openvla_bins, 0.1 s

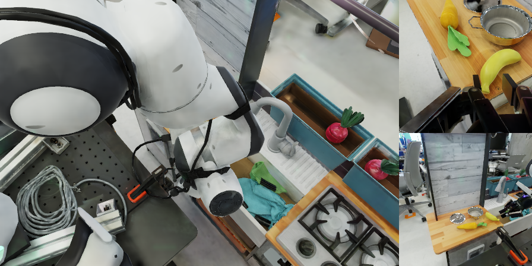R -13 6 931, -19 -38 90, 97 -21 12, 34. Camera 881, 0 -47 -88

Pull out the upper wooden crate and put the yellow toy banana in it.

127 128 132 128 128 128 97
